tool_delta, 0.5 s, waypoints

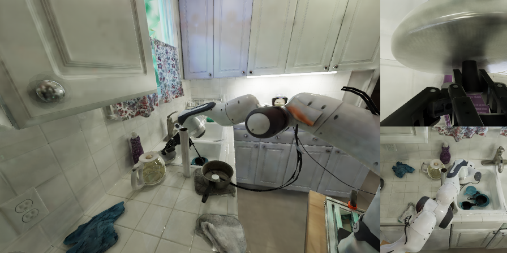R -205 466 768, -78 60 -16, 20 0 -98, 23. Camera 530, -2 36 93, 100 6 0

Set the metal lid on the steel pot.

R559578296486504488477
